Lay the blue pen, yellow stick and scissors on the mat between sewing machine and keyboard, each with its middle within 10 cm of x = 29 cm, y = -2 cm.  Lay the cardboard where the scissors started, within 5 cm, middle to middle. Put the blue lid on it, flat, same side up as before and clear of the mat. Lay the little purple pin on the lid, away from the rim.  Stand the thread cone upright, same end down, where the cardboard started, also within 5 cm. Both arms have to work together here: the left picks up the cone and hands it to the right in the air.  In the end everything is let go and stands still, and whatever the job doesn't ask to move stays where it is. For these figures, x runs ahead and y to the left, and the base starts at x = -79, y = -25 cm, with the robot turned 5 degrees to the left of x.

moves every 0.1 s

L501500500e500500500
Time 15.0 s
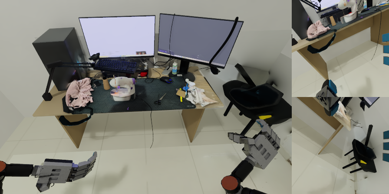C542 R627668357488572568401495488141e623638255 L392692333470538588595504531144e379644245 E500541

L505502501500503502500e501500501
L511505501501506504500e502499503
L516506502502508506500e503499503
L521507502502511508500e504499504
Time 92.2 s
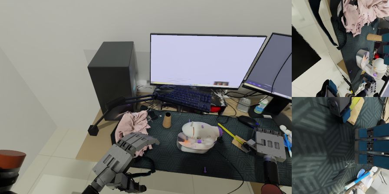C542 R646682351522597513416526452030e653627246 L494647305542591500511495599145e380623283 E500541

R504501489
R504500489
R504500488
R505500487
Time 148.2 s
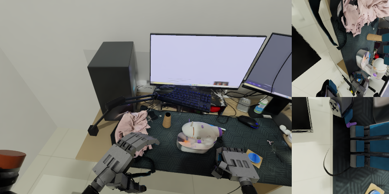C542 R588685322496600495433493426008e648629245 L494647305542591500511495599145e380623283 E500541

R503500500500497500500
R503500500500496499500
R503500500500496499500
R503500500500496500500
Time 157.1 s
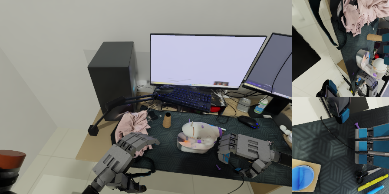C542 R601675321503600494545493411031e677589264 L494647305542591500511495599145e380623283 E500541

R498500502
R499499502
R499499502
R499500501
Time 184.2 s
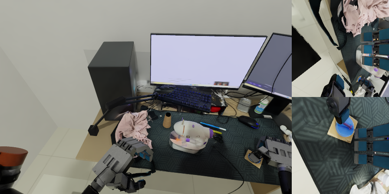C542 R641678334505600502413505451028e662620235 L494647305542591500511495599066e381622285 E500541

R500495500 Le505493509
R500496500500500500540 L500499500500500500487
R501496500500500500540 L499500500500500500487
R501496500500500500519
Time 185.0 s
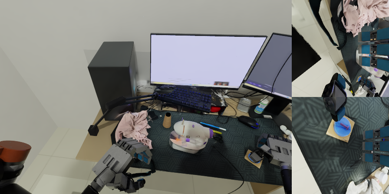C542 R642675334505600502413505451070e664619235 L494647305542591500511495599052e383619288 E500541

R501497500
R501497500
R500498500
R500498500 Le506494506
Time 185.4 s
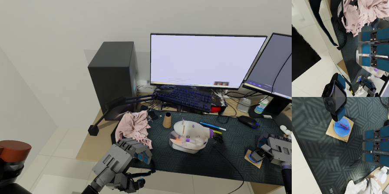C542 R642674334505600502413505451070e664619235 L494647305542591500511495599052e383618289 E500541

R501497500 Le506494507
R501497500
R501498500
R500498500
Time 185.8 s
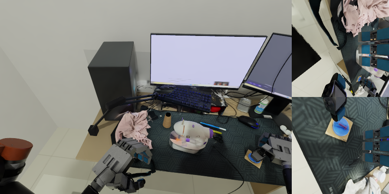C542 R642673334505600502413505451070e664618235 L494647305542591500511495599052e384617290 E500541

R500497499
R501498499
R501499500
Le504496504
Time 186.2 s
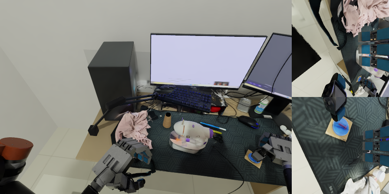C542 R642672334505600502413505451070e665618235 L494647305542591500511495599052e384617290 E500541

Le504497503
hold
hold
hold
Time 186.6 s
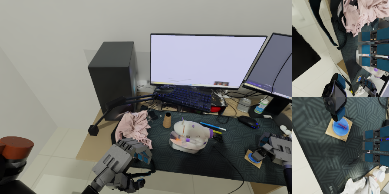C542 R642672334505600502413505451070e665618234 L494647305542591500511495599052e385616291 E500541

hold
hold
hold
R497498501500498500500e500499500
R491494505500495498500e501499500
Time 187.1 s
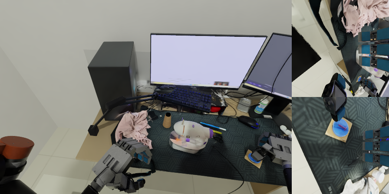C542 R641672334505600502414506449070e665618234 L494647305542591500511495599052e385616291 E500541

R484489508500490495500e502498501
R477483511501485494500e503497500
R473477512501482491500e504496499
R469473511502480487500e504496500
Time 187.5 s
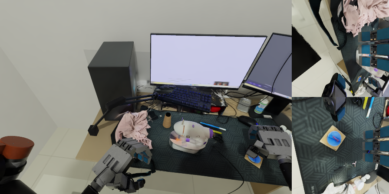C542 R630663339518598506431517430071e666616234 L494647305542591500511495599052e385616291 E500541

R466469510504478484500e504496500
R466466508505477481500e505495500
R468465505506477479500e506494499
R471465502507477476500e506494499
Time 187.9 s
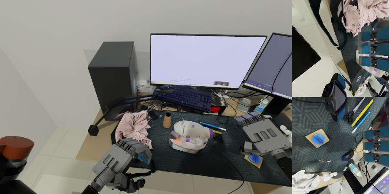C542 R615649342543587524470539413071e668614234 L494647305542591500511495599052e385616291 E500541

R474466499509479474500e506494499
R477469498510481474500e505495499
R481472497510482475500e505495499
R485475496510485477500e505495498
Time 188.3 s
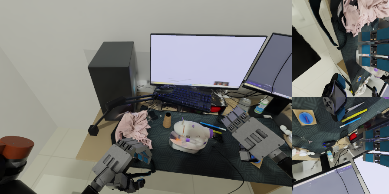C542 R605636340562559551516555418071e671612234 L494647305542591500511495599052e385616291 E500541

R489480496509489478500e503496499
R492484496507491482500e503497500
R494489497505493488500e502497499
R498494499503497493500e501499500
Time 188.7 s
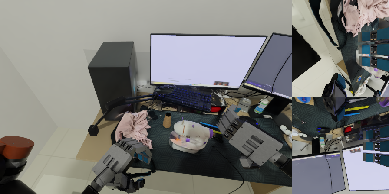C542 R602630339567538564539556426072e672611233 L494647305542591500511495599052e385616291 E500541

R500498500e500500500
hold
hold
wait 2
L497501502500498499500e499503497
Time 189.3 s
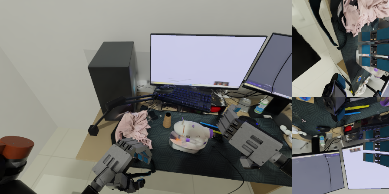C542 R602629339567536565540555427072e672611233 L494647305543590500510495599052e384617290 E500541

L488503508499493498500e494510490
L475508514499488497500e486517481
L460513517499483497500e479522471
L445518517499479497500e474525462
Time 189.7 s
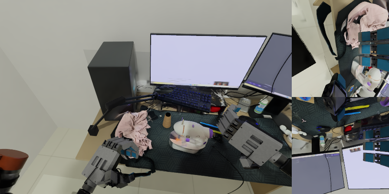C542 R602629339567536565540555427072e672611233 L480651312546588509488495599052e378624280 E500541

L432523512500476498500e471525453
L420525504501474501500e469522446
L412524493502475503500e467516441
L409520483504477505500e465508440
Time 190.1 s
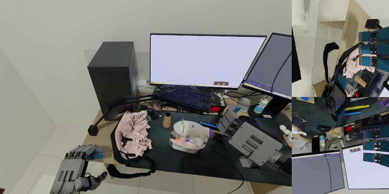C542 R602629339567536565540555427072e672611233 L449659315539588527456492589053e366632261 E500541

L411513473505479506500e468501441
L418506466505482508500e470495445
L429499464506487508500e472490451
L441494464505491507500e476487458
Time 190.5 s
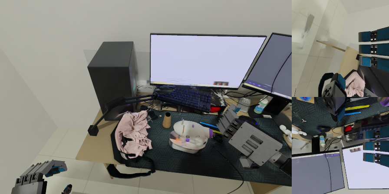C542 R602629339567536565540555427072e672611233 L409660300519587546434477571053e352630235 E500541

L454491468505493507500e481486467
L469491476504495505500e488490477
L484495486502498503500e492493488
L495499495e497497496
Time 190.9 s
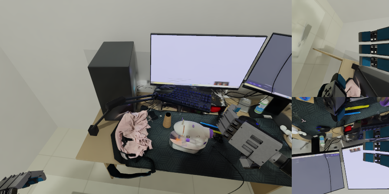C542 R602629339567536565540555427072e672611233 L398657292511585552431469565053e346626226 E500541

hold
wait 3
B501495496
B502490492
B503486489
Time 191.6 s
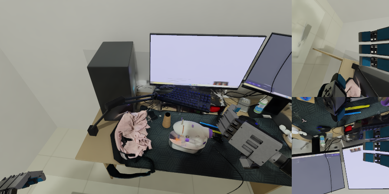C541 R597627339567536564540555427072e666608233 L392655291511585552431469566053e341624227 E500541

B504482486
B505481485
B505480485
B505480484
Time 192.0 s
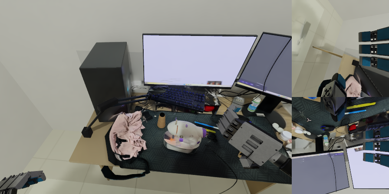C542 R603632340567536565541555427072e673613234 L399659291510585552431469565053e348629225 E500541

B505480484
B505480484
B505480484
B505480484
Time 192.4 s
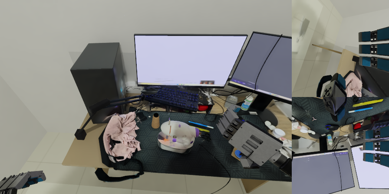C542 R603628337567536565540555427072e673609232 L399656289510585552431469565053e347625224 E500541

B505480484
B505480484
B505480484
B505480484
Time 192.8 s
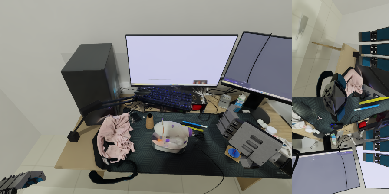C542 R600630337566536565541555428072e671612232 L396658287510585552431469565053e345627221 E500541

B505480484
B505480484
B505480484
B505481484
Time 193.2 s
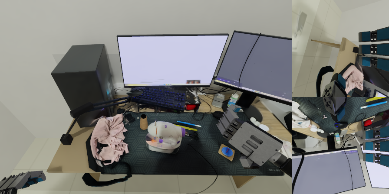C542 R602631340567536565541555427072e673612234 L398658290510585552431469565053e347628224 E500541

B505481484
B505481484
B505480484
B505480484
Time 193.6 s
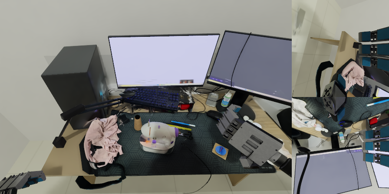C542 R605630339567536565540555427072e674611233 L400657291510585552431469566053e349627226 E500541

B505480484
B505480484
B505480484
B505480484
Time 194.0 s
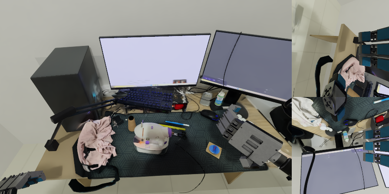C542 R600629336567536564540555427072e669610230 L395657289511585552432469566053e343626224 E500541

B505480484
B505480484
B505481484
B505481484
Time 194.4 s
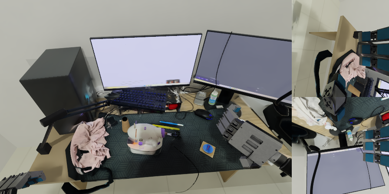C542 R603627336567536565540555427072e673608231 L399654288510585552431469565053e347623222 E500541

B505481484
B505480484
B505480484
B505480484
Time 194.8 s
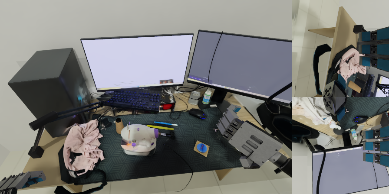C542 R603631335567536565540555427072e673612230 L398658287510585552431469565053e347628222 E500541

B505480484
B505480484
B505480484
B506480484
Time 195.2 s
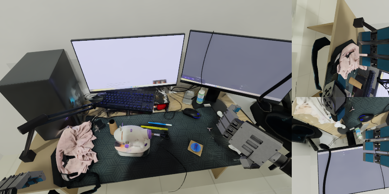C541 R601630337567536565540555427072e671611232 L397657289510585552431469565053e345626224 E500541

B506481484
B506481484
B505481484
B505480484
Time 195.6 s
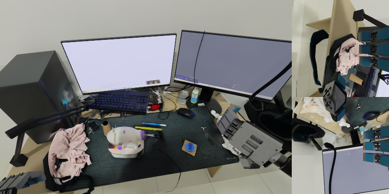C542 R602629340566536565541555428072e673610235 L398657290510585552431469565053e347626224 E500541

B505480484
B505480484
B505480484
B505481484
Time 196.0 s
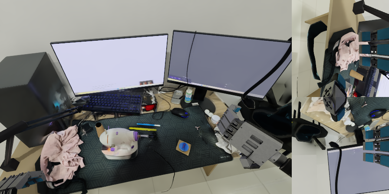C542 R601632339567536564540555427072e670613232 L397659292511585552432469566053e345629227 E500541

B505481484
B505481484
B505480484
B505480484
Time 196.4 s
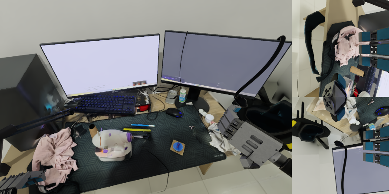C541 R601630342566536565541555428072e672611237 L397657291510585552430469565053e347627225 E500541

B505480484
B506480484
B506481484
B506481484
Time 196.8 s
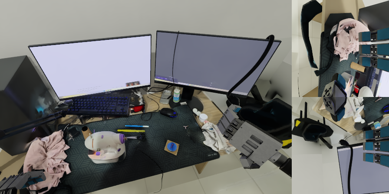C541 R603628338567536565540555427072e672609232 L398655290510585552431469565053e347625225 E500541

B505481484
B505481484
B505480484
B505480484
